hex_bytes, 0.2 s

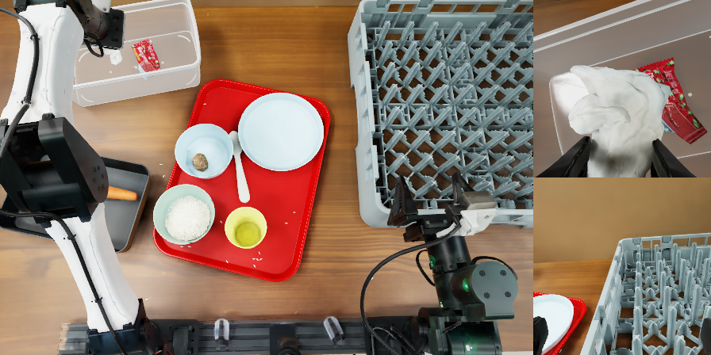R 263 596 186, -10 5 99, 99 11 9, 94. L -316 637 506, -13 87 48, 98 17 -5, 36. Camera 789, 0 95 31, 100 0 0

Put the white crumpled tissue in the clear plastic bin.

80080080080080080000079181A95C8887D1711AED
